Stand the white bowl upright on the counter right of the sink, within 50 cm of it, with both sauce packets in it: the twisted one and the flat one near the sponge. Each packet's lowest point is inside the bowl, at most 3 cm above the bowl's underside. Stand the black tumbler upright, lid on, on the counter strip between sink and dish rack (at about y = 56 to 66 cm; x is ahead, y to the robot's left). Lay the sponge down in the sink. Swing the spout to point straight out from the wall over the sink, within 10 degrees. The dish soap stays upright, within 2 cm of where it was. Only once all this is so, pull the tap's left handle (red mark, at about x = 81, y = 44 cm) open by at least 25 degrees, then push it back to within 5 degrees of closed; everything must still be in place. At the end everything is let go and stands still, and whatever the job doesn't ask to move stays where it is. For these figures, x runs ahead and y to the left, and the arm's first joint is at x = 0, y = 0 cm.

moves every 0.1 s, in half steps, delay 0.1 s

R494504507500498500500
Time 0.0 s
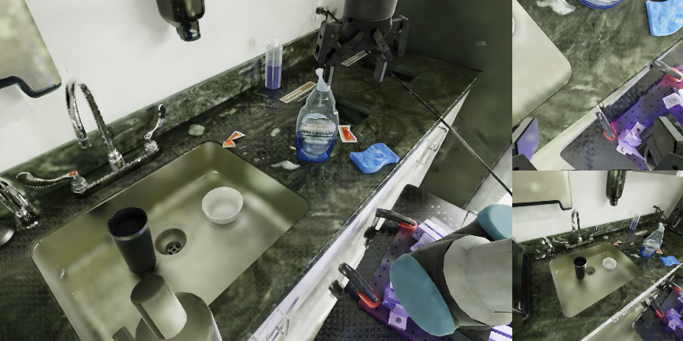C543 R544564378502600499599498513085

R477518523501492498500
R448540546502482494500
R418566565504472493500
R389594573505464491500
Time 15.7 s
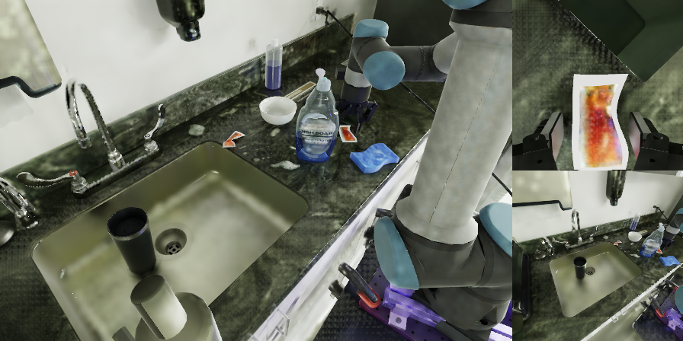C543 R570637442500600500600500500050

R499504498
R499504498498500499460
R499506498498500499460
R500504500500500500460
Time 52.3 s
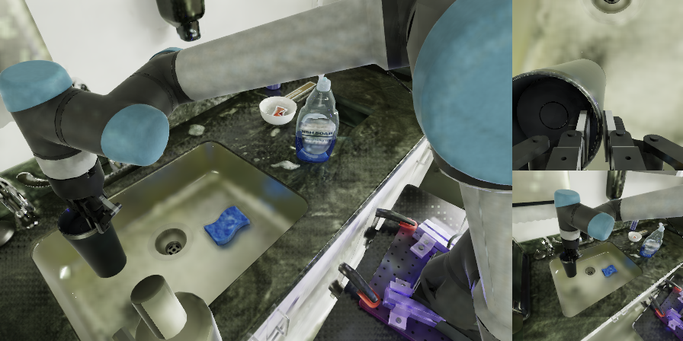C543 R424611335490600502593510464011

R474400398501470498490
R491456450501486498490
R498496485
R499508498
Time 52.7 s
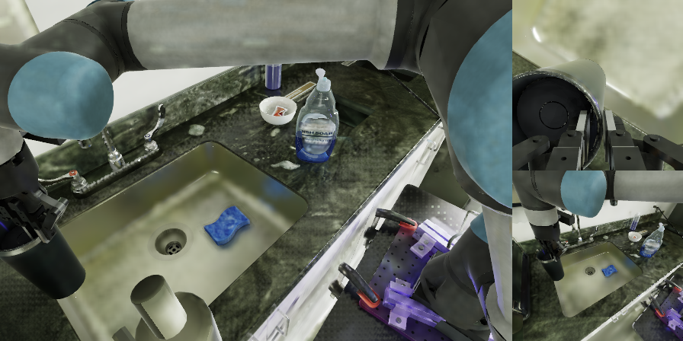C543 R420593319491600501598509480011

R499508498
R499508498
R499508498
R499506498
hold
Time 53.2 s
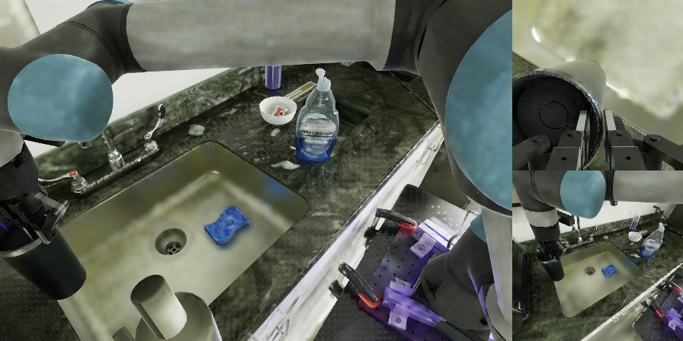C543 R419594319491600501598509480011

hold
hold
R484504458500490500490
R460512379502474499490
R453516344502468499490
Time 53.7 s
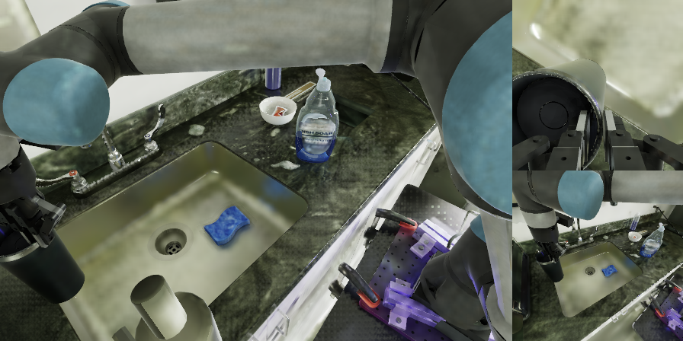C543 R418595314491600501598509484011

R471512395502480499490
R492506467500494500490
hold
hold
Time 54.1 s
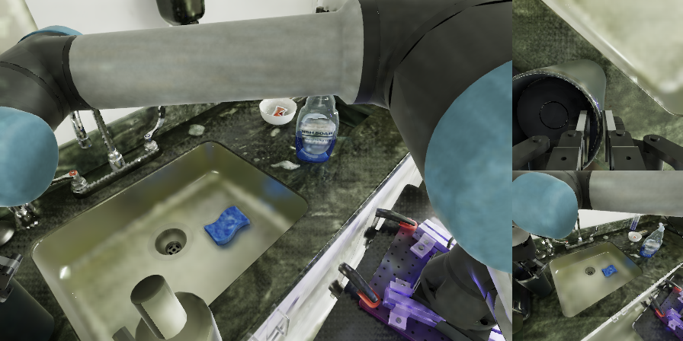C543 R413597298492600501600508495011

hold
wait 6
R499510502
R500522500
R500522500
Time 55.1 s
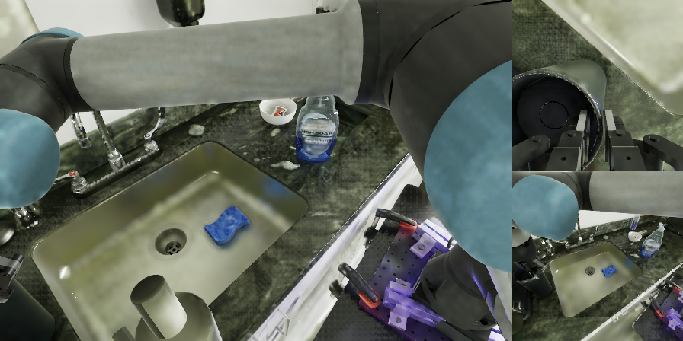C543 R413598298492600501600509495011

R500518500
R500516500
R500514500
R500512500
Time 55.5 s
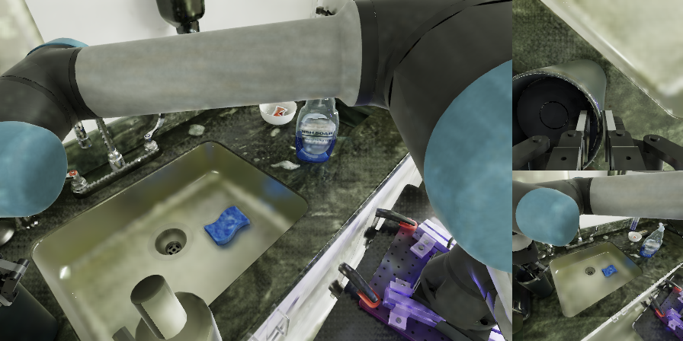C543 R413600298491600501599509495011

R500510500
R500510500
R500508500501500498540
R500508500501500498540
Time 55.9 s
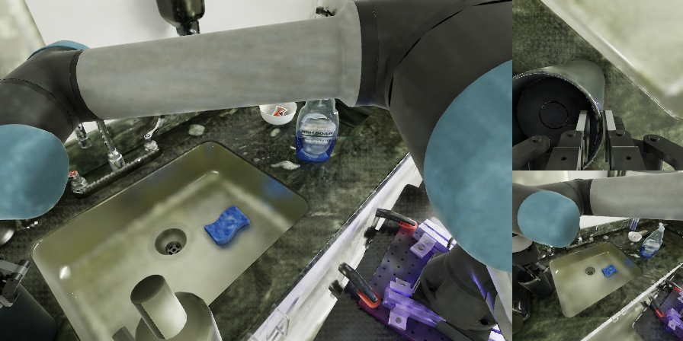C543 R413600298491600501599509495011

R500506500500500500540
R501504498498500499536
R502490499500500500523
R502474501500500500510
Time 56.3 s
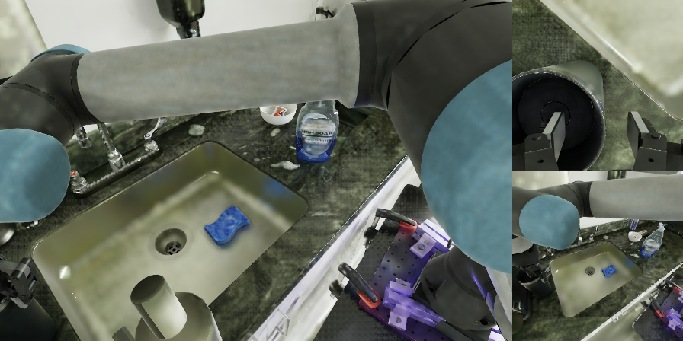C543 R413602298492600500600508495052

R502466501
R502462499
R502460499
R502466499
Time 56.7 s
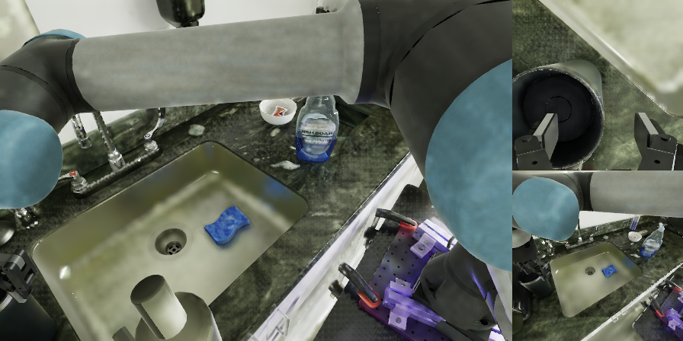C543 R414597298492600500600508495058

R500470508
R500470516
R498466522
R498466522
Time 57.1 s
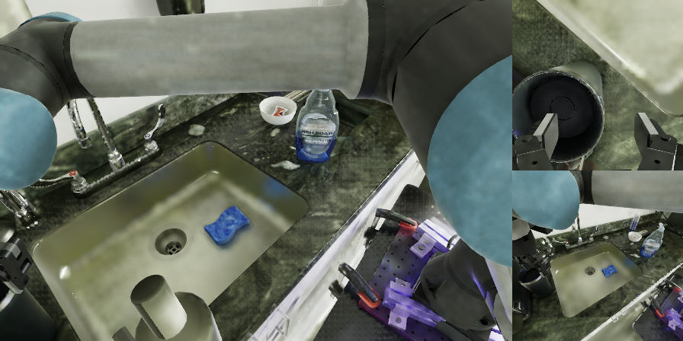C543 R414593300492600500600508495058

R497470520
R499478512
R499486504
R500492500
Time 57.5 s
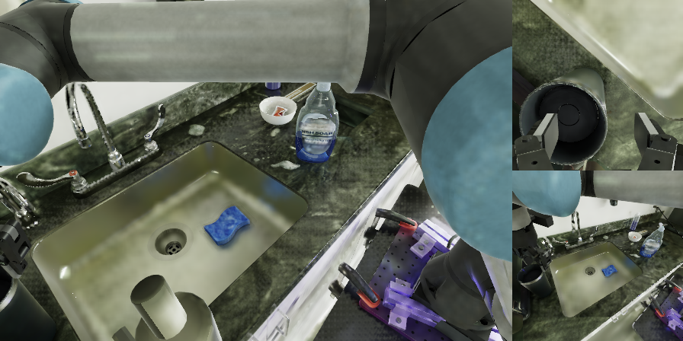C543 R413590302492600500600508495058

R500492500
R500492500
R500492500
R500494500
R500496500
hold
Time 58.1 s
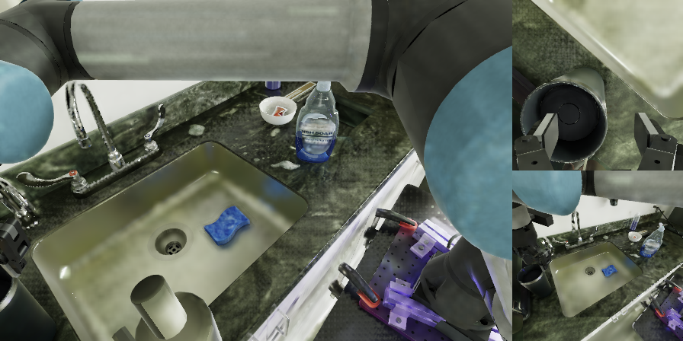C543 R413589302492600500600508495058

hold
R496502507502502501500
R487510525509510505500
R474524551518520511500
R460538578526530518500
R454546599531540523500
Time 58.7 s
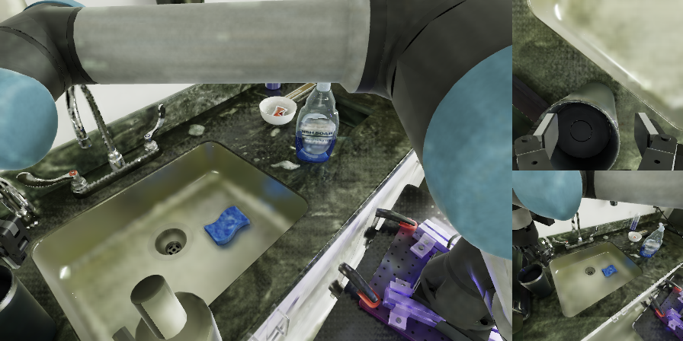C543 R410590308487599508598514488058

R452546615535548530500
R457542625538556535500
R466534632538560542500
R481526632537562545500
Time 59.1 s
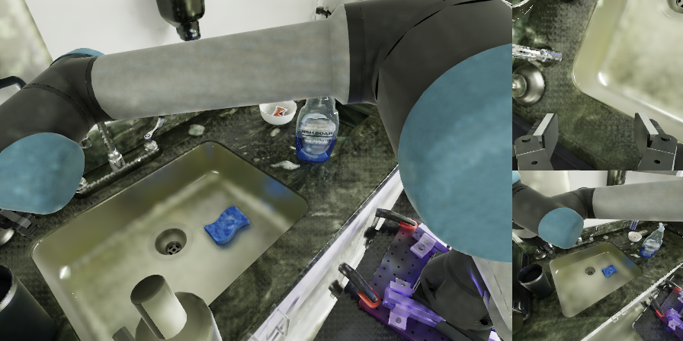C543 R402596329474590536585539465058

R497518626536562549500
R513510613532560550500
R525504600528556549500
R535502584525548546500
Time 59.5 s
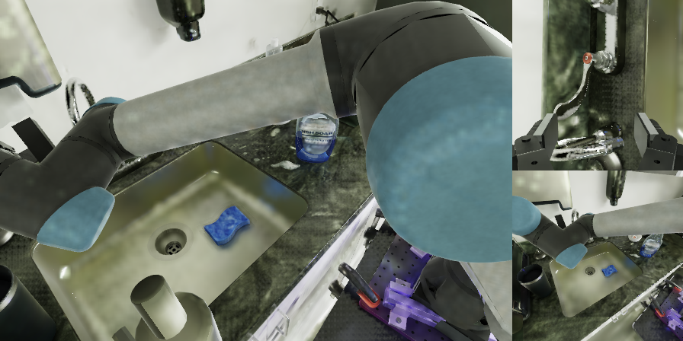C543 R401596351468568565550571451058

R536502566522540539500
R535504547517530529500
R521508529510518517500
R511512513502508507500
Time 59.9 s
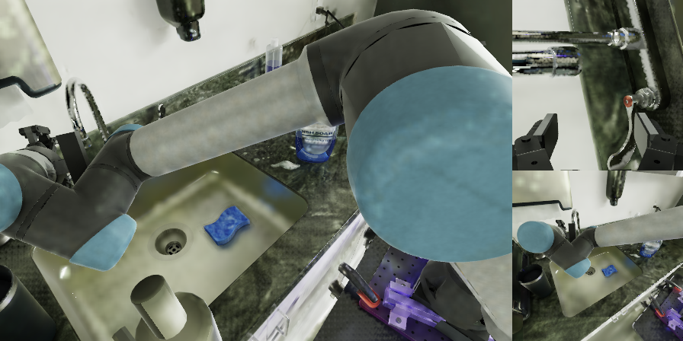C543 R407594363470551581519586452058

R503514503
R502514501
R502512501
R500510500
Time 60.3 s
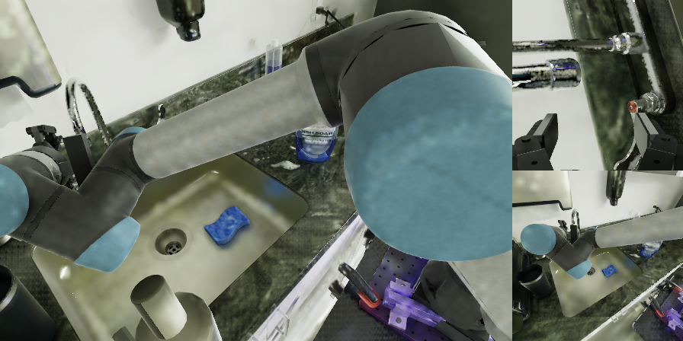C543 R408594364471550581516586452058

R500510500
R500508500
R500506500
hold
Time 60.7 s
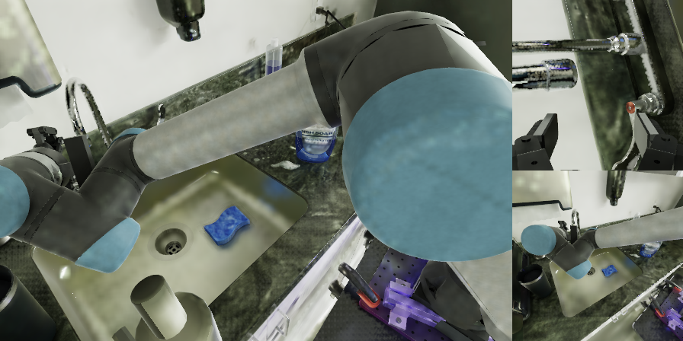C543 R408595364471550581516586452058

hold
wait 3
R512500501500492500500
R523500500500482500500
R533498501500476500500
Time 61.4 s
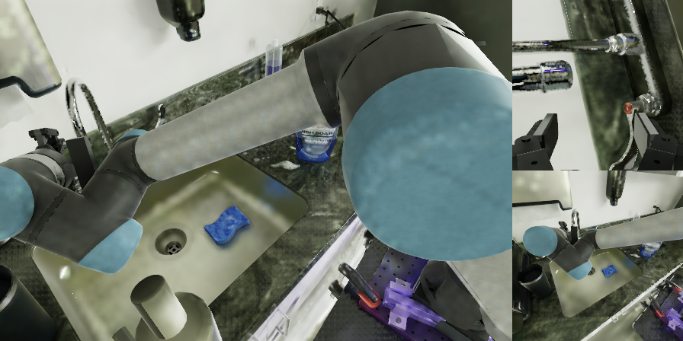C543 R409596364469551581518586453058

R529494502502478501500
R528492504502478501500
R528490505500478500500
R531488507499476502500
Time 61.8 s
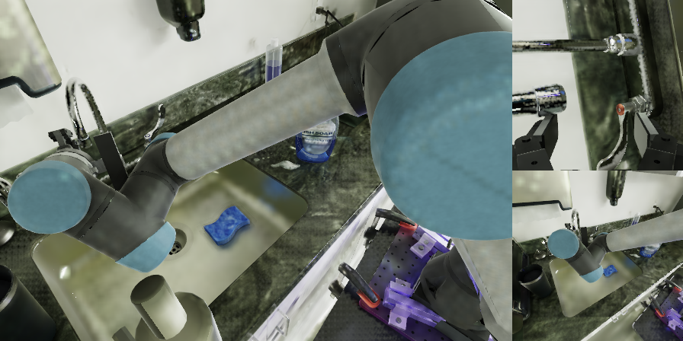C543 R414597364458550576525586456058

R529488508499478502500
R529490508501478502500
R528490510500478500500
R530490512500478500500
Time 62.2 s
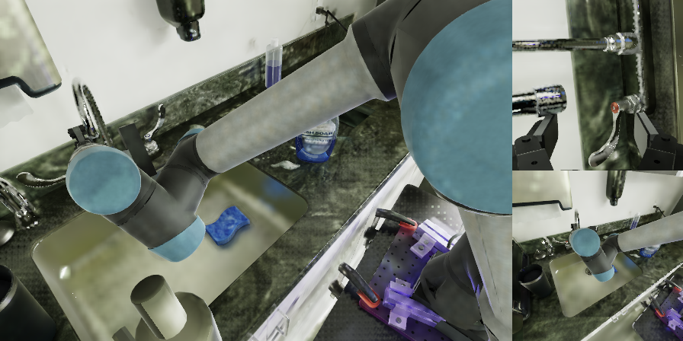C543 R420597365448551569531586460058

R528488512500480500500
R527488514501478502500
R527488514501478502500
R529490516501476502500
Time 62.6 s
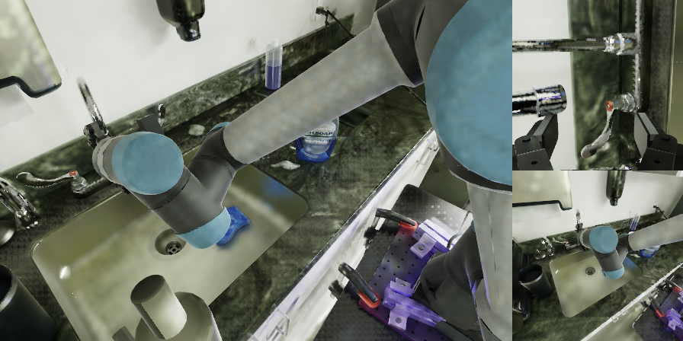C543 R424597366440551562536586464058

R525490513499480502500
R523490515499480502500
R521488514500482500500
R519490515502484501500
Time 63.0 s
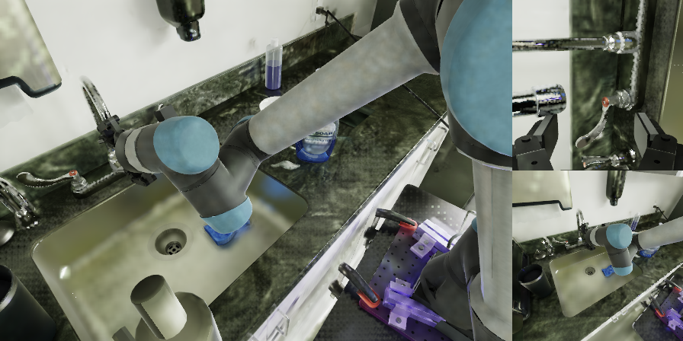C543 R429597369431551552540586469058

R517490513502486501500
R515490512501488502500
R516488511501488502500
R510490509501492502500
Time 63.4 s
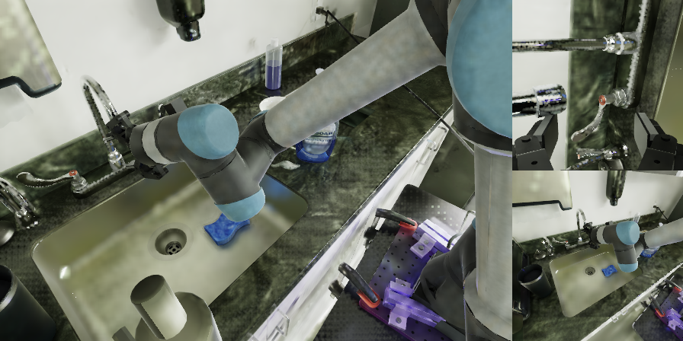C543 R432597371427551545543586473058

R505490504
R501490502
R496482493
R492476485
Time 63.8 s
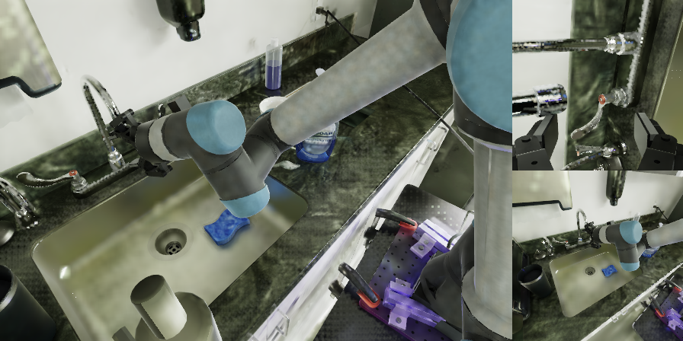C543 R433596372425551543544586474058

R487470478
R486470475
R490476483
R494482490
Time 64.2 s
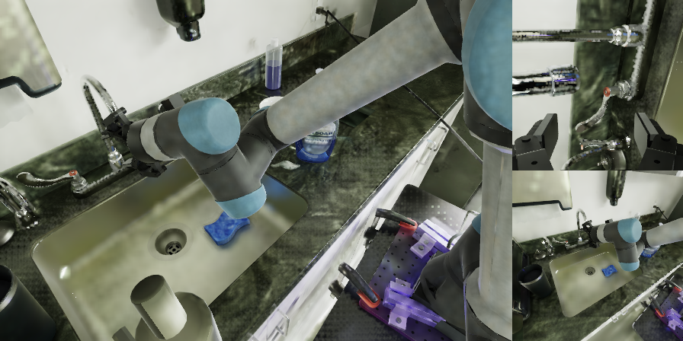C543 R431594369426551544544586474058

R499488498
R499488498
R499488498
R499488498
R499492498
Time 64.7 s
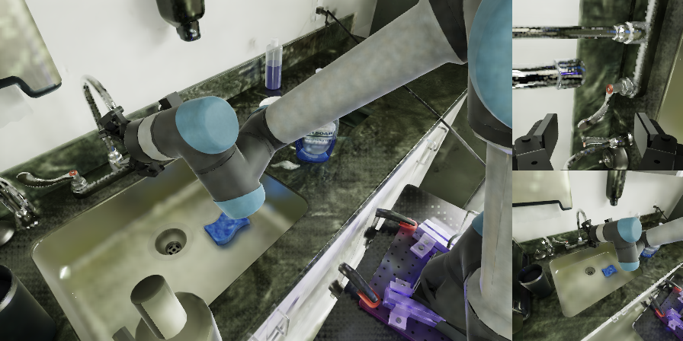C543 R430592368425550544543586475058

R501496498
hold
hold
hold
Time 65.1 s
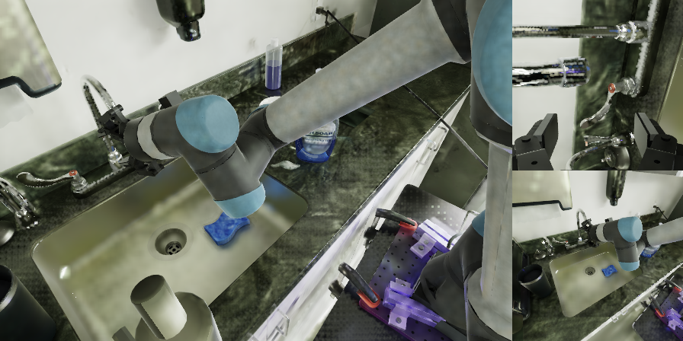C543 R430592368425550544543587475058

hold
R477506500
R424526496498498499500
R362556487499496498500
R330584476499494498500
R338592470
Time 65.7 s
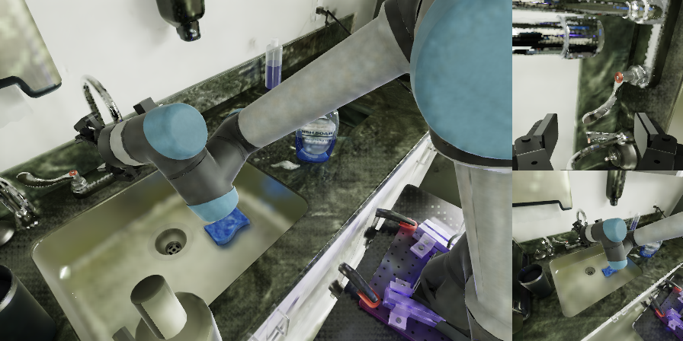C543 R414597367424550542544586475058

R387576473
R446544485
R488520497
R500510500
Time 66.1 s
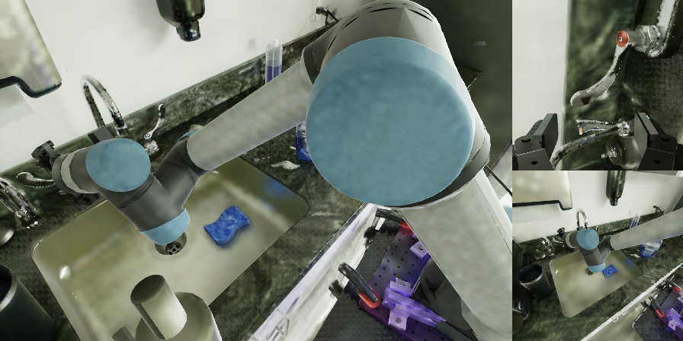C543 R396607363424550541544586476058

R500508500
R501508502
R501508502
R501506502
R500504500
R500504500
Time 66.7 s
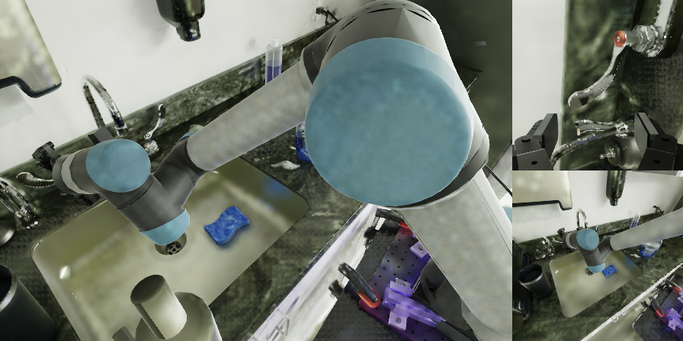C543 R396608363424551541544586476058

hold
hold
R475510514499496498500
R432528537497488495500
R416534548497486495500
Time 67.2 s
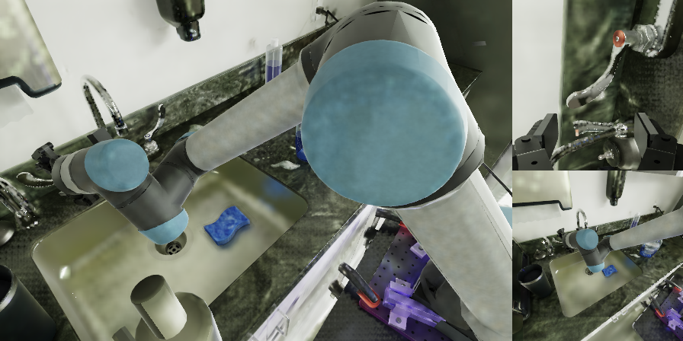C543 R394609364424552540546586476058

R446522531499490498500
R485508510
hold
hold
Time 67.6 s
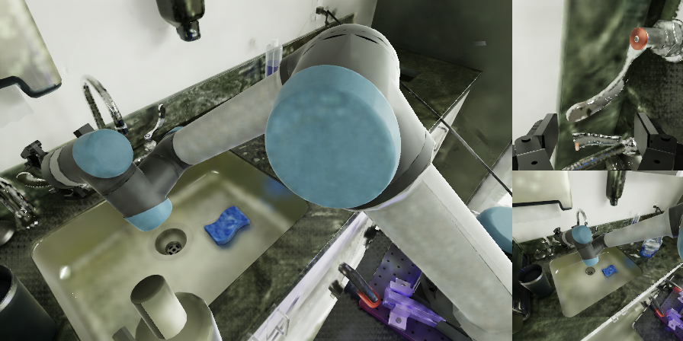C543 R385613368423553535548585477058

hold
R492506508
R482512512
R475516514
R474516512
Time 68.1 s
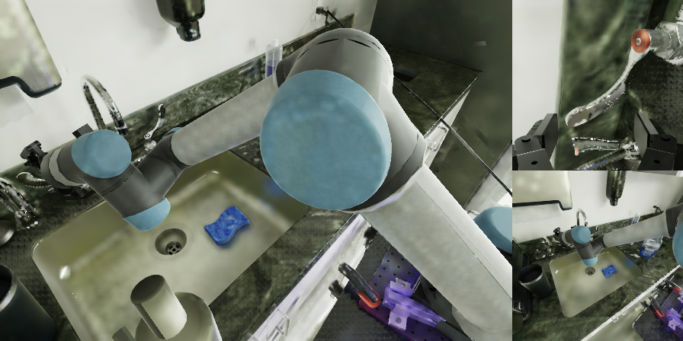C543 R383614370423553535548585478058

R483512510
R483512510
R480514511
R474518512
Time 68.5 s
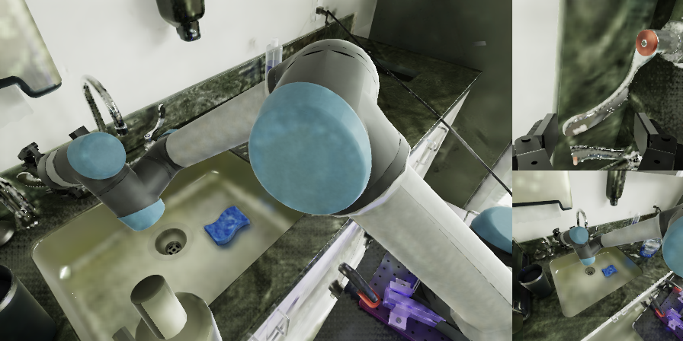C543 R380617372423553535548585478058

R474518513
R483512510
R499508496
R515504481500498500500
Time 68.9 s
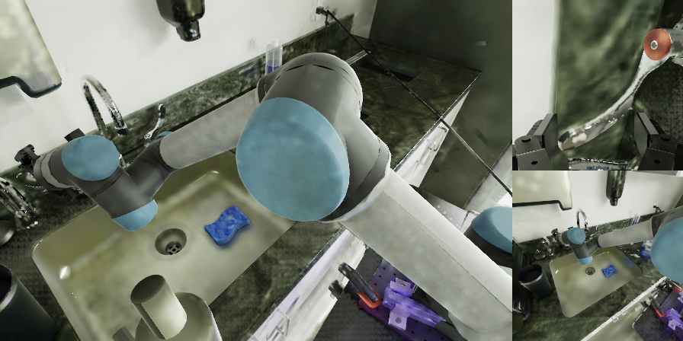C543 R376619373423553535548585478058

R518504478
R520502479501496498500
R522502481501496498500
R524504482501494498500
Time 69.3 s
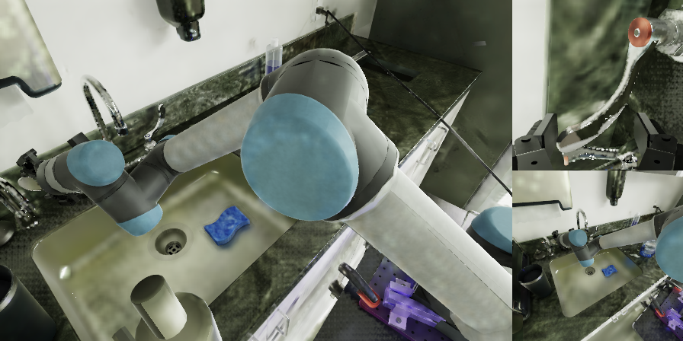C543 R379620370422553534548585479058

R520504487
R520504489
R521504491501498498500
R521504493501496498500
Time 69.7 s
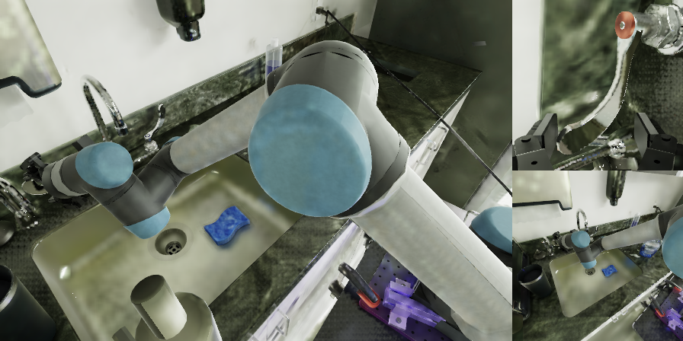C543 R382619367421553532549585480058

R518504495
R518504496
R513504497
R509492496499500502500
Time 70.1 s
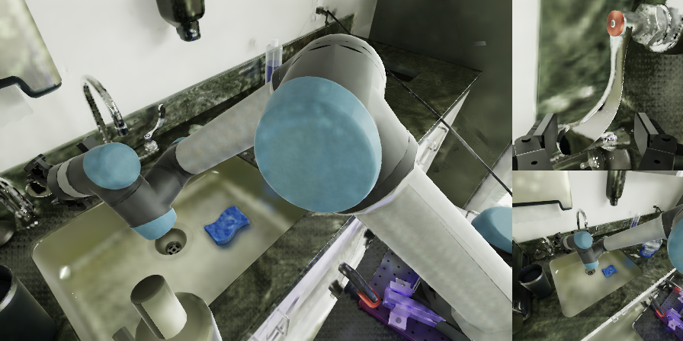C543 R385619366421553530549585481058

R505480495
R505470491501500504500
R504468493503500505500
R502476492
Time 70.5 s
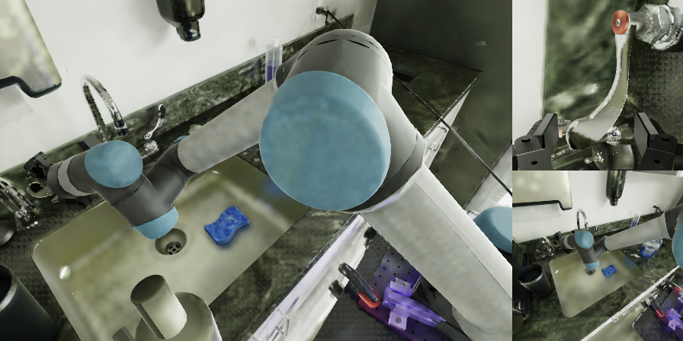C543 R385617365420552530548585481058

R501484496
R499490496
R501490498
R501490498
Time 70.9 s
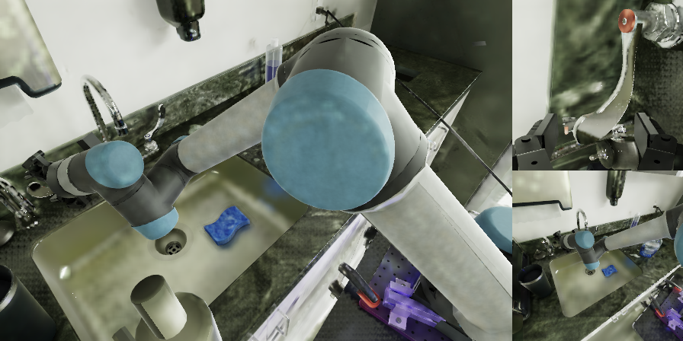C543 R386615364419550531547586482058

R501494498
R499496498
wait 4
R489498503
R477498508
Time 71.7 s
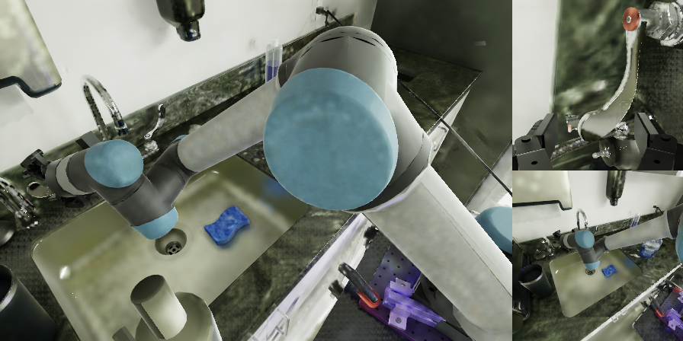C543 R385614364419550531547587482058

R468498510
R475504510
R476506512
R477510516
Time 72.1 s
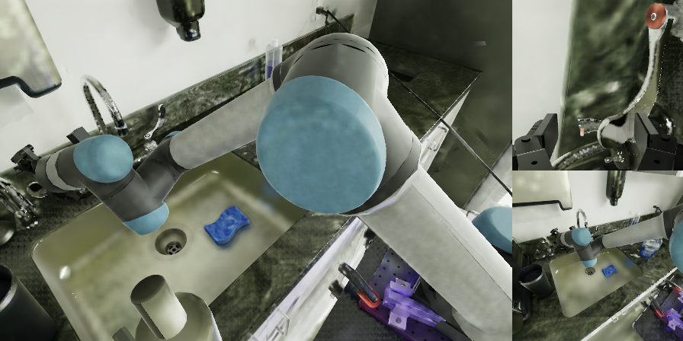C543 R381613366419549531546587483058

R473512522
R477512525
R480512528
R481512532
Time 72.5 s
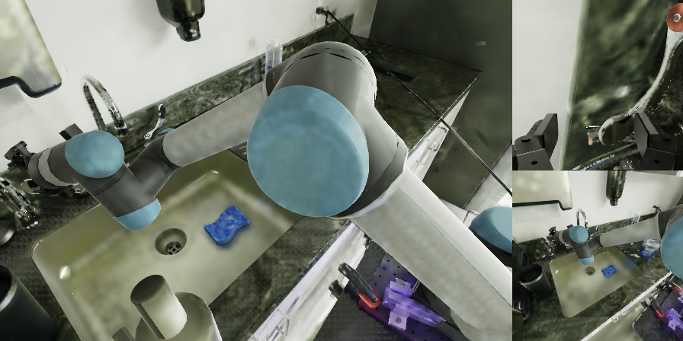C543 R376612368419549531546587483058

R482512535
R489512526
R498512516
R502514509
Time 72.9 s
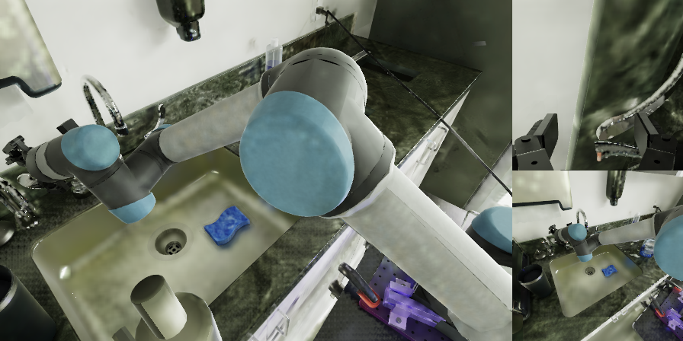C543 R373612372419549531546587483058

R502514509
R500514508
R506510502
R512504493499504498500
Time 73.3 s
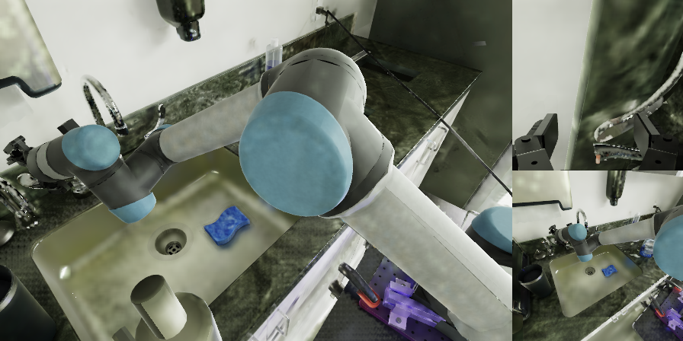C543 R374613372419550531546587482058

R516496486
R514492485500504500500
R512490485
R511490484500504500500
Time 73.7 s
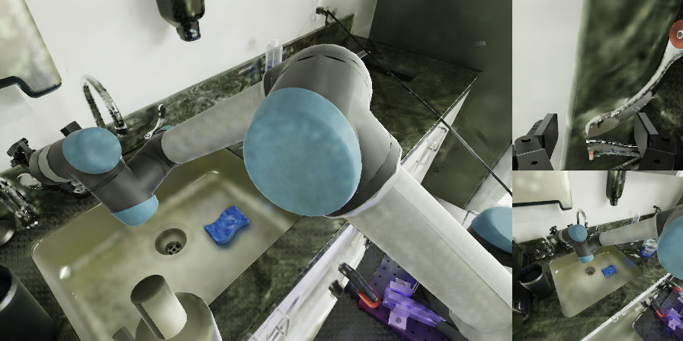C543 R376613371420551532547586481058

R515482483500502500528
R521478483499502502528
R525476484499498502527
R525476484499500502514
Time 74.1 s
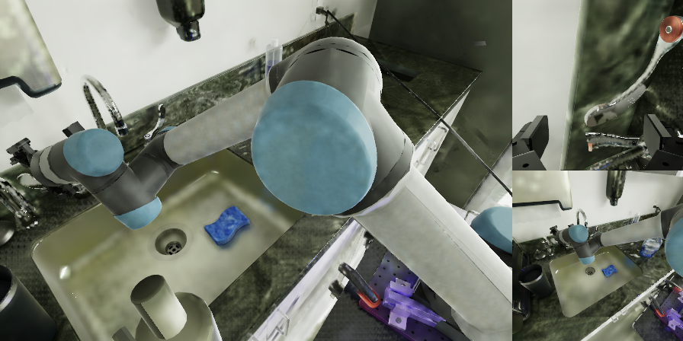C543 R379611369421551533547586480077

R518480486
R511484491
R502490494
R499492496
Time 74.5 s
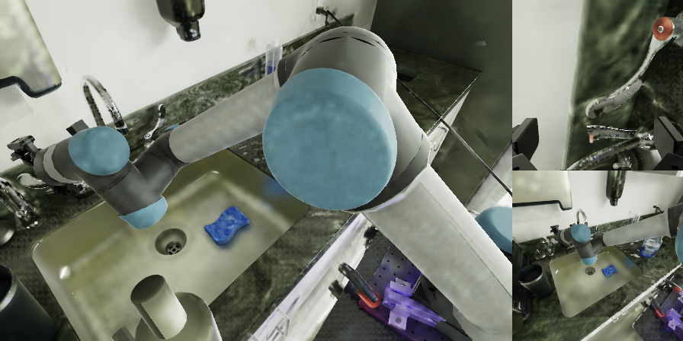C543 R382609368420551534546586480085

R499494496
R499494496
R499494496
R501496496
R501496498
